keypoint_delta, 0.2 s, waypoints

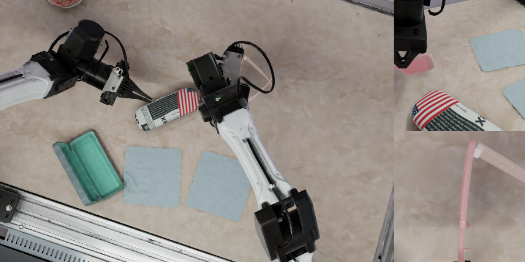R 77 1062 244, 20 91 36, 96 -11 -25, 4. L -113 1019 216, 87 31 -39, -45 13 -88, 0. Camera 1125, 0 99 14, 100 0 0

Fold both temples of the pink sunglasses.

R503418483468489526458499526 L496495493509491511511471513
